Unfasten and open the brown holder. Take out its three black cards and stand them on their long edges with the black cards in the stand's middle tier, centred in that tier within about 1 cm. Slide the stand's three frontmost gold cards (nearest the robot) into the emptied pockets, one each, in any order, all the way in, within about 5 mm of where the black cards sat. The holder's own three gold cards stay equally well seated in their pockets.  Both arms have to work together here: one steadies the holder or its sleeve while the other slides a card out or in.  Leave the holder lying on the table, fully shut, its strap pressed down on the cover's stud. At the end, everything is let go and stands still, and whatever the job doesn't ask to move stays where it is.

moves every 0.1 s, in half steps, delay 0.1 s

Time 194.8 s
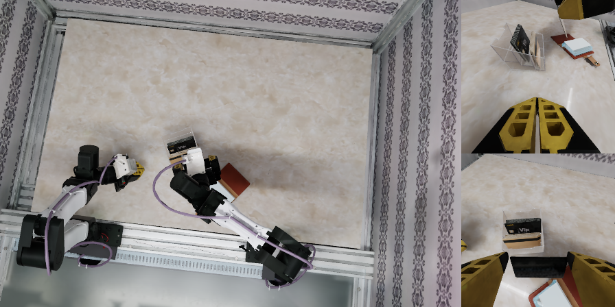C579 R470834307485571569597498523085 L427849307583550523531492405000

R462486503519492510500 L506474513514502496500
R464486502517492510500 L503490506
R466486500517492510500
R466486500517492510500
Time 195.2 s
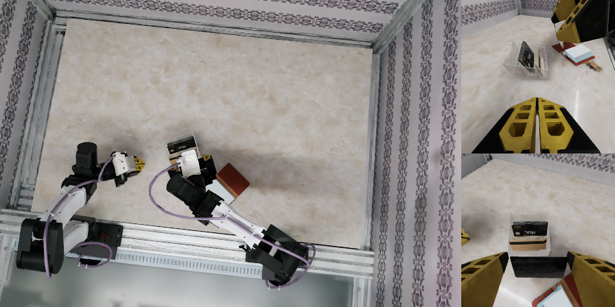C579 R467834308482567572596496527084 L428844309585546526529499404000

R470486500515494510500
R476486499513496510500
R482486498511498511500
R484488498509498511500
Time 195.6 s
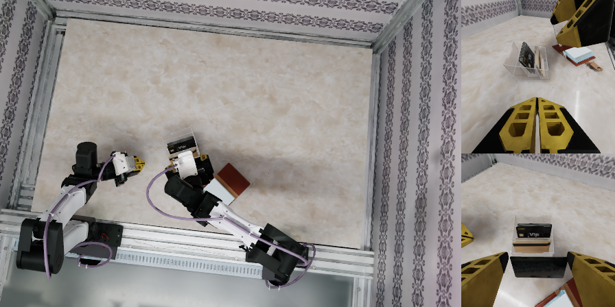C579 R465834308481565574596495529084 L428844310585546526529500404000

R486490498509498511500
R486490498507498511500
R486488500507498509500
R486484504507498509500
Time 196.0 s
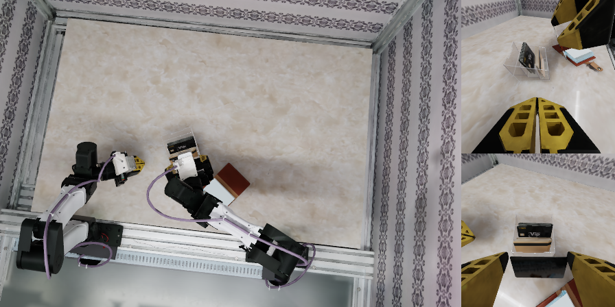C579 R464834307480564574595496529084 L428844310585546526529500404000

R490486503505500507500
R496490502503500506500
R498494500
hold
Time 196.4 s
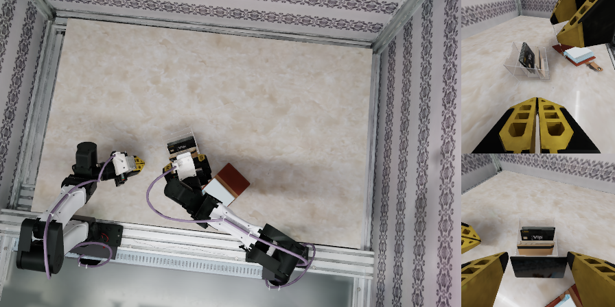C579 R463833308478561576595498530084 L428844310585546526529500404000

hold
hold
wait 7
R491494527505498505500
R480488553511498509500
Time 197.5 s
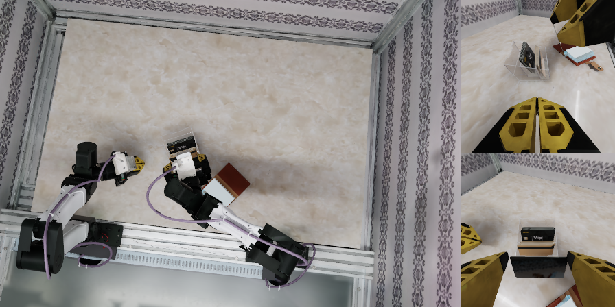C579 R463833308478561576595498530084 L428844310585546526530500405000

R471486576516496512500
R462490587516496514500
R462490567512494513500
R457482558512492513500
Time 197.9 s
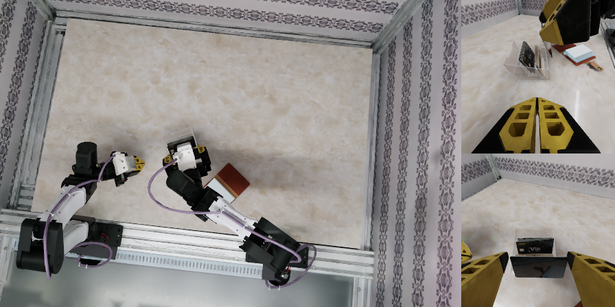C579 R462833316477556579596499528084 L428844310585546526530499405000

R458482553511492511500
R464496551511494509500
R471510544509494507500
R475518529505494505500
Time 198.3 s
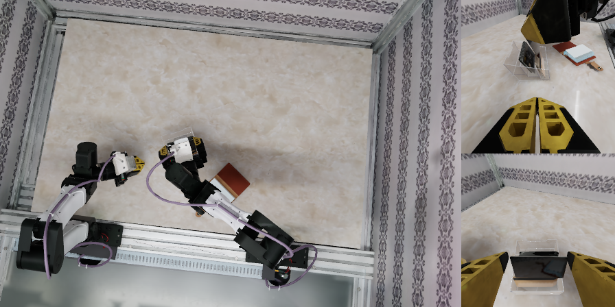C579 R459832322474552582596501529084 L428844310585546526530499405000

R479520523505494505500
R482516518502494504500
R488518514
R491524509
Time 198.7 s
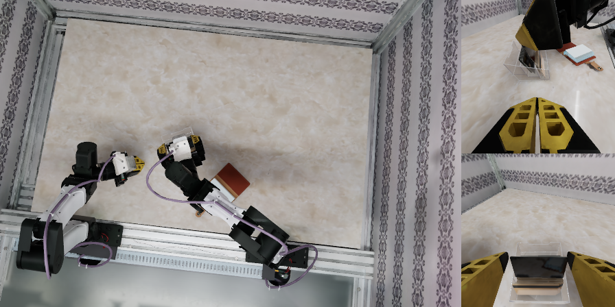C579 R457834323473550582595502530084 L428844310585546526530499405000

R493530507
R497538504
R498542502
R496540500
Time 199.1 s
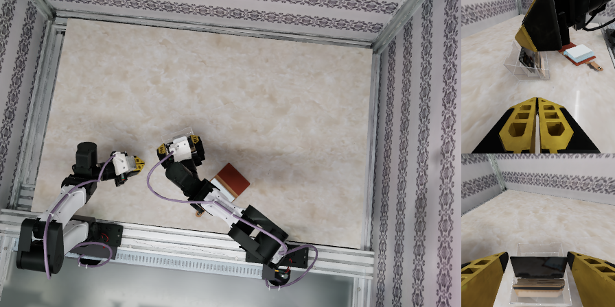C579 R457834323472548583595503531084 L428844310585546526530499405000

R496536502
R494530503
R495528505
R495528505
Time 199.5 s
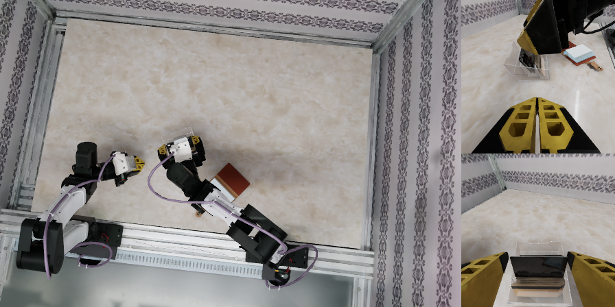C579 R457836323472548583595503531084 L428844310585546526530499405000

R495528505
R494528503
R496526502
R498516502
hold
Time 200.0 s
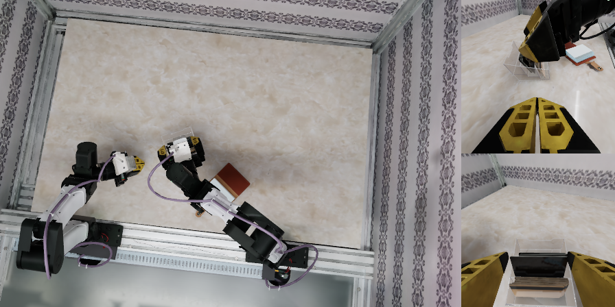C579 R456839323471550582595502532084 L428844310585546526530499405000

R500496504
R500496502
hold
hold
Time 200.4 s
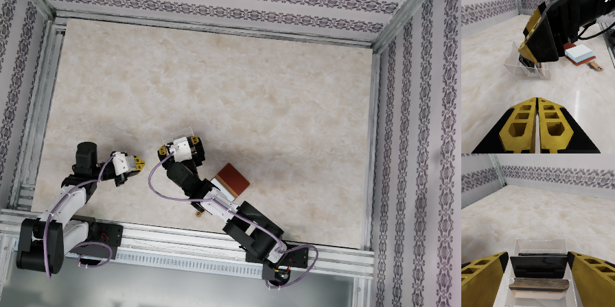C579 R456839323471550582595503532084 L428844310585546526530499405000

hold
R500504500
R502508498
R502514498
R502520498
R502522498
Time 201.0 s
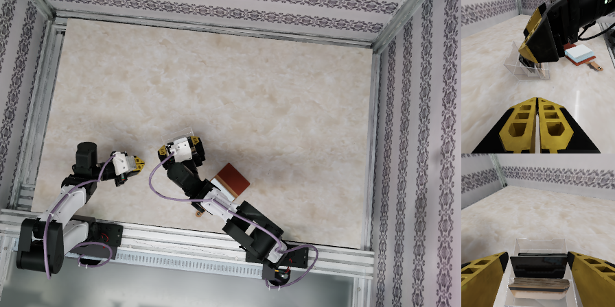C579 R457840323470550582595503532084 L428844310585546526530499405000

R502520498
R500512498
R500506498
R498502500
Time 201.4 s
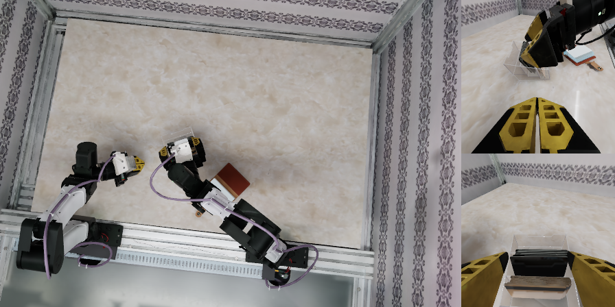C579 R457843323471550581595503532084 L428844310585546526530499405000

hold
hold
hold
hold
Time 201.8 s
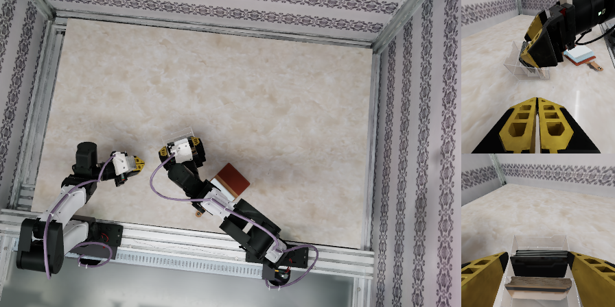C579 R457842323470550582595503532084 L428844310585546526530499405000

hold
hold
hold
hold
R500498500500502500514
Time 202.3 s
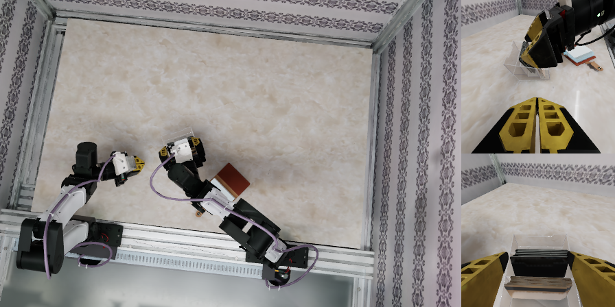C579 R457843323471550582595503532084 L428844310585546526530499405000

R502498500500502500509
R502498500500502500506
hold
hold
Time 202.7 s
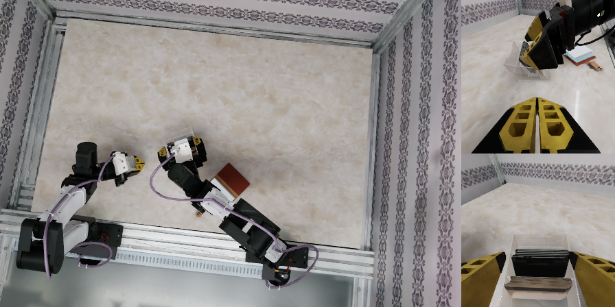C579 R457843323471550582595503532092 L428844310585546526530499405000

hold
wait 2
R505494489
R507488477
R511490460497504494500
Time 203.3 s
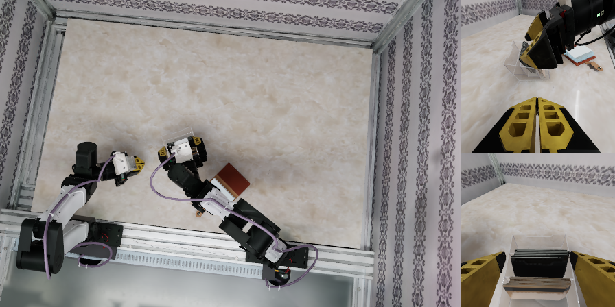C579 R457843323472550582595502532092 L428844310585546526530499405000

R512488448495504495500
R512484448495504495500
R514486464496504497500
R517496470495506495500
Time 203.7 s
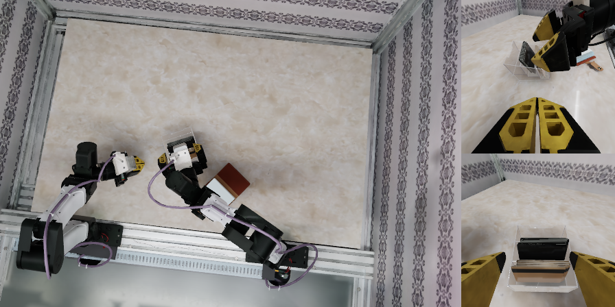C579 R457842317473551581595500531092 L428844310585546526530499405000

R517502472495504495500
R515502470498502496500
R513498472
R509496477
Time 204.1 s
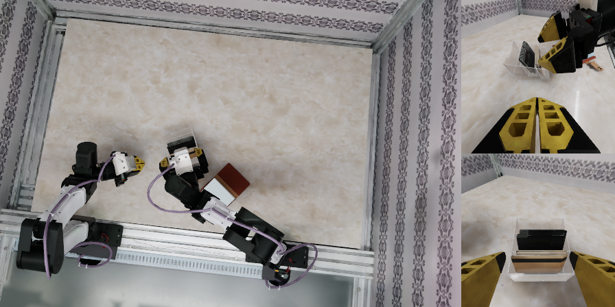C579 R459844314476554581596498530092 L428844310585546526530499405000

R506494479
R504496479
R502492484
R503488490
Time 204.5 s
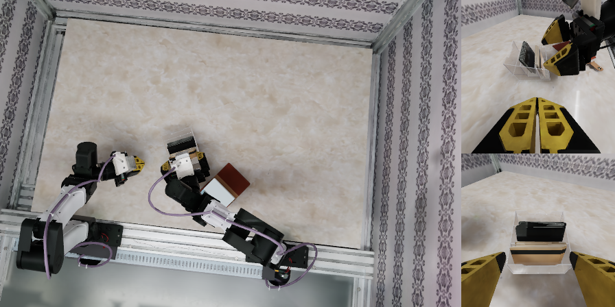C579 R460846311477555581596496529092 L428844310585546526530499405000

R499484494
R499484494
R499482494
R499484494
R498482496
R498484498
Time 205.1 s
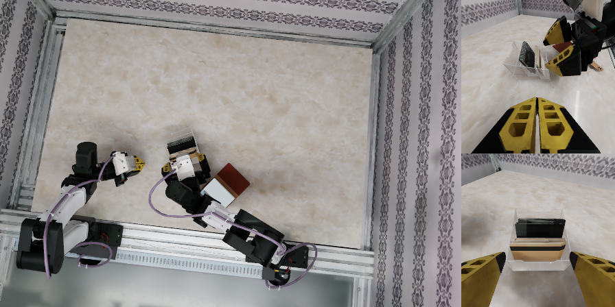C579 R460846310477555581596497529092 L428844310585546526530499405000

R498488500
R498496500
hold
hold
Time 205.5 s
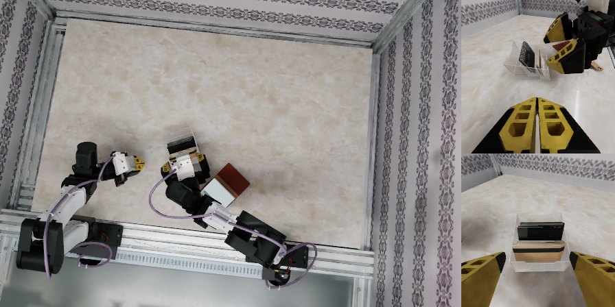C579 R460845310476553581596498529092 L428844310585546526530499405000

hold
R497504504498502498500
R495506507
R491508511
R490512513500504498500
R486514516
R484518520
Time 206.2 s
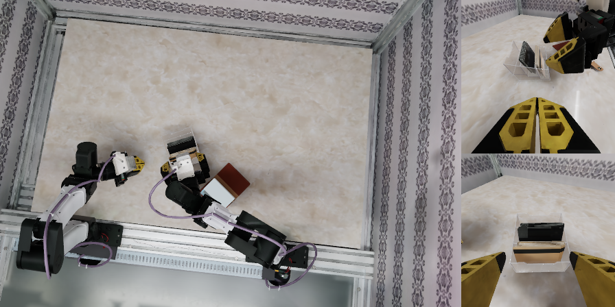C579 R460844311477553582596499528092 L428844310585546526530499405000

R486516516
R488510514
R490508513
R492508513
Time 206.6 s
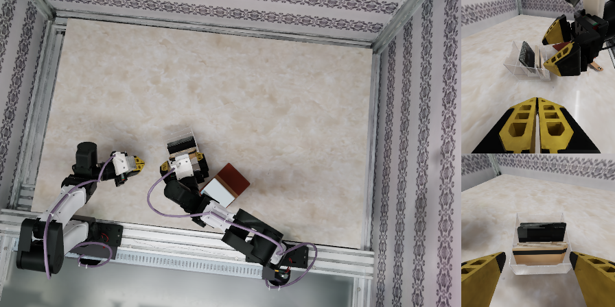C579 R459845311477553582596498528092 L428844310585546526530499405000

R492508513
R491508511
R493508511
R497506506
R500504504
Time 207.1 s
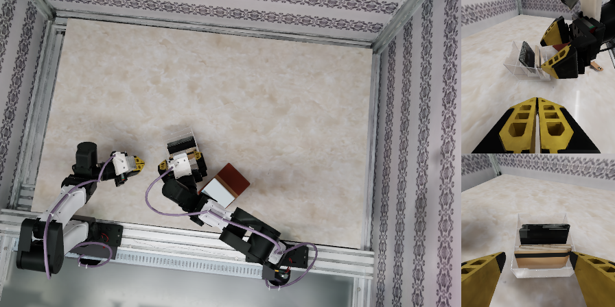C579 R457846312478553582596498528092 L428844310585546526530499405000

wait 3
R500502502
R503502506
R503500508
R503500512
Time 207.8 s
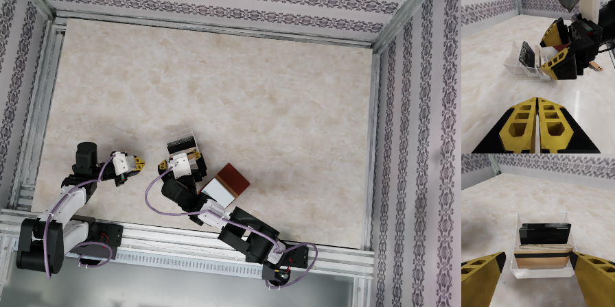C579 R457847313478554582596498527092 L428844310585546526530499405000

R503500510
R501500506
hold
hold
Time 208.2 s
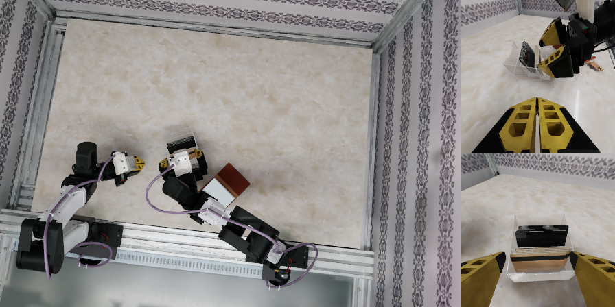C579 R458847314479553582597498526092 L428844310585546526530499405000

hold
R496502502
R495502505
R495502505
R493502505
R492502501
R494502499
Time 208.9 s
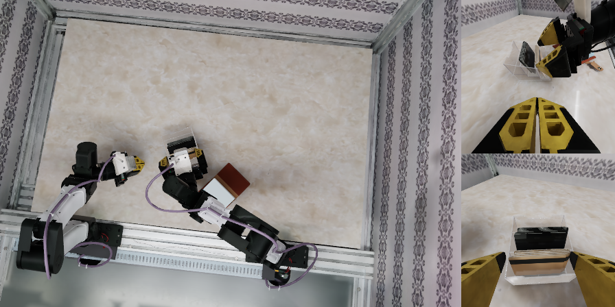C579 R458847315479553582597498526092 L428844310585546526530499405000

R496502498
R496502498
R496502497
R496502498
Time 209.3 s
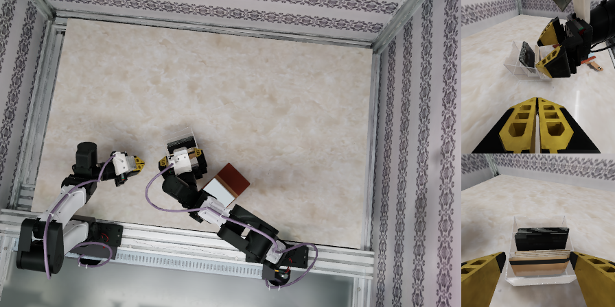C579 R458847315479553582596498526092 L428844310585546526530499405000

R496502498
R496502498
hold
hold
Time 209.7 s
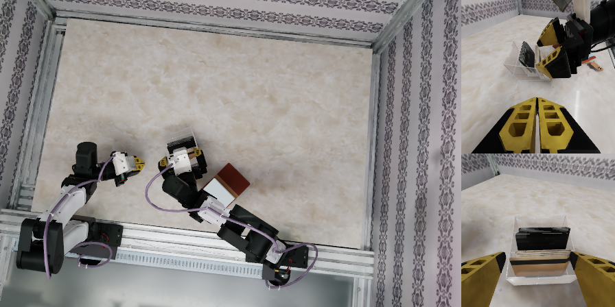C579 R458847315478553582596498527092 L428844310585546526530499405000

hold
hold
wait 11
R502500500500502500495
R502500500500502500495
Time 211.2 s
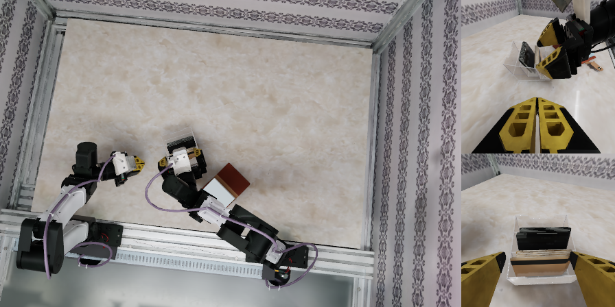C579 R457847315478553582596498527091 L428844310585546526530499405000

hold
hold
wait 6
R502500500500500500495
R502500500500500500495
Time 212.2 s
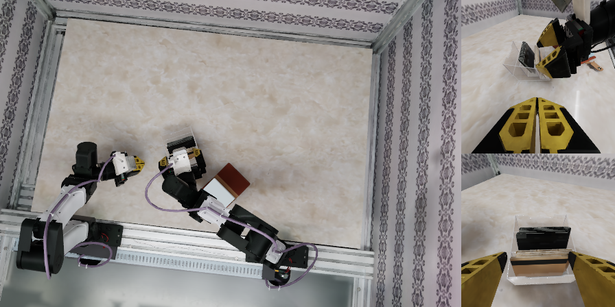C579 R457847315478553582596498527088 L428844310585546526530499405000

R502500500500500500495
R502500500500500500495
R502500500500500500495
R502500498500500500508
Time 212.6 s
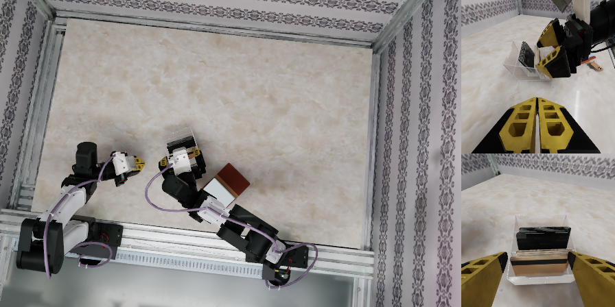C579 R457847315478553582596498527087 L428844310585546526530499405000

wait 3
R502500496
R503498494
R505498491
R507496491
R509496491
R509496491
R509498491
R509498491
R509498491
R507498493
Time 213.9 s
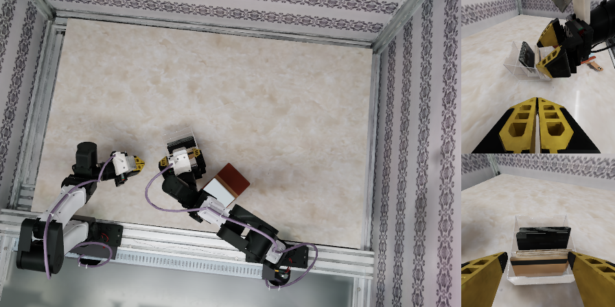C579 R458847315478553582596498527087 L428844310585546526530499405000

R505498495
R502498498
hold
hold
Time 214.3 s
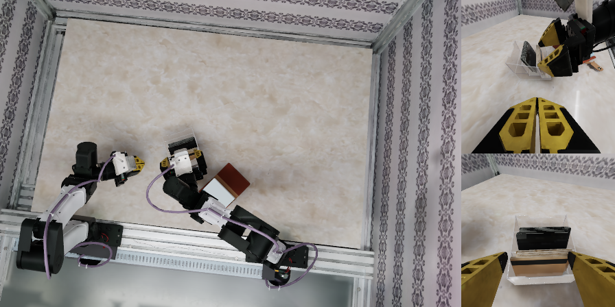C579 R458847314478553582596498527087 L428844310585546526530499405000

hold
R500498500500500498514
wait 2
R498496500
R496496500
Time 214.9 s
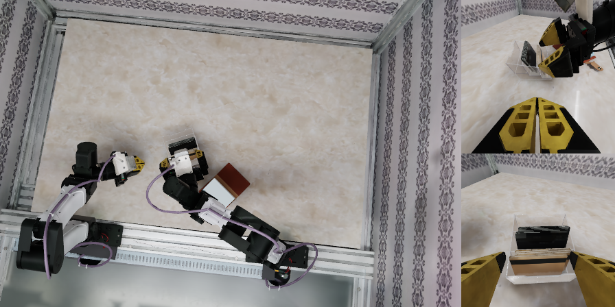C579 R459847314479554582596498526092 L428844310585546526530499405000

R496496500
R496496502
R496496502
R498496502
R498496502
R498496502
R498496502
R498496502
R498496502
R498496502
R498498502
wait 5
R500498502500500502500
R502498502498500504500
hold
hold
hold
hold
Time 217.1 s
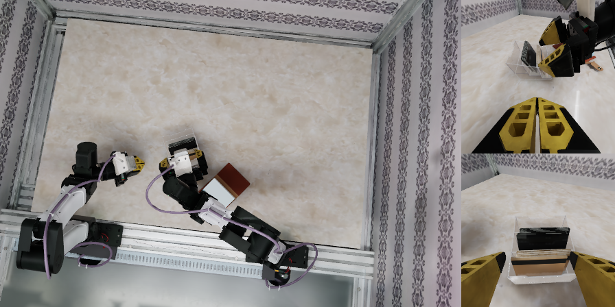C579 R458846314479554582596498526092 L428844310585546526530499405000

R500504498
R500504498
R500504498
R500504498
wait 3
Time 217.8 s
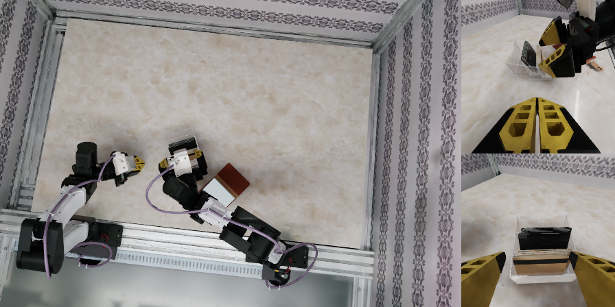C579 R458846314477554581596499527092 L428844310585546526530499405000

hold
R504502500
hold
hold
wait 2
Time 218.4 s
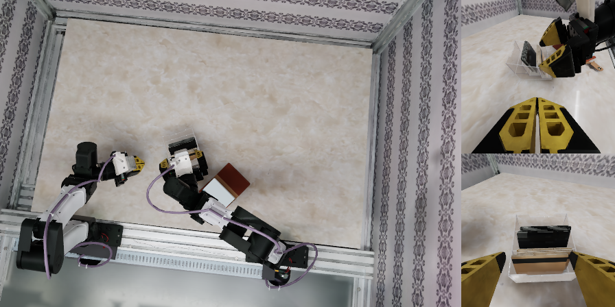C579 R458847313478554581596499527092 L428844310585546526530499405000

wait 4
R502500502
R502500504
R502500504
hold
hold
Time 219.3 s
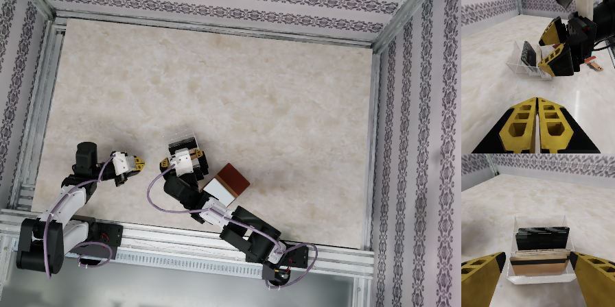C579 R459846314478554581596500526092 L428844310585546526530499405000

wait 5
R500500500500500498495
R500500500500500500495
R500500500500500500495
R500500500500500500495
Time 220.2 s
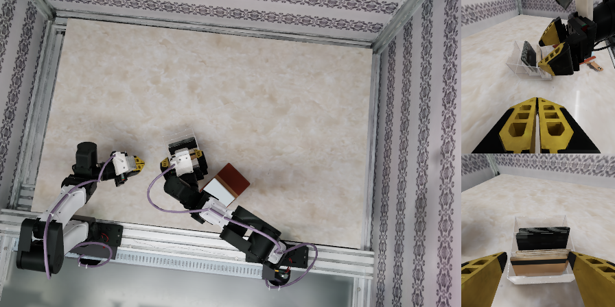C579 R459846314478554581596500527088 L428844310585546526530499405000

R500500500500500500495
R500500500500500500495
R500502500500500498495
R500502500500500500495
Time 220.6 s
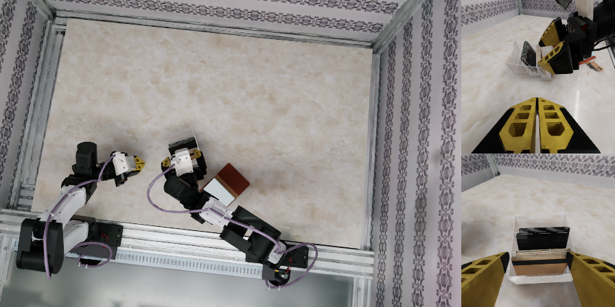C579 R459846314477554581596500527081 L428844310585546526530499405000

hold
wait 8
R503500494
R505498489
R504494485
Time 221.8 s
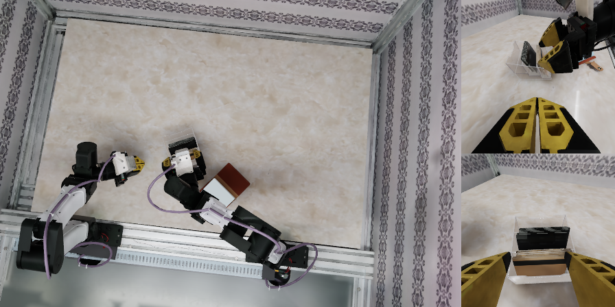C579 R459847314477554581596500527077 L428844310585546526530499405000

R503492490
R503490494
R501494494
R501496494
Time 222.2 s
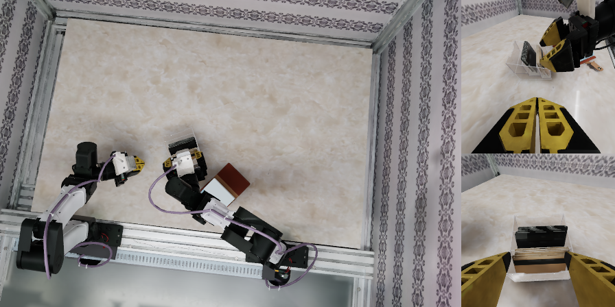C579 R460846313477554581596500527077 L428844310585546526530499405000

R502496496
R501496494
R501498494
R502500496
R506504497
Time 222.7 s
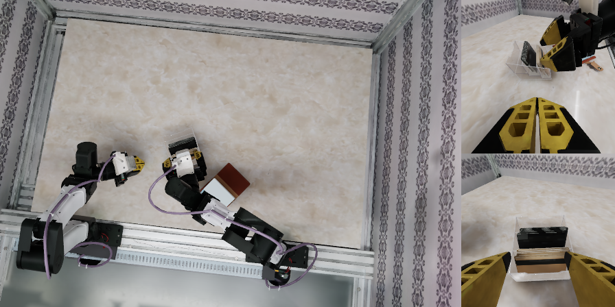C579 R459845313476553581596501527077 L428844310585546526530499405000

R506506499
R506504499
R504502500
hold
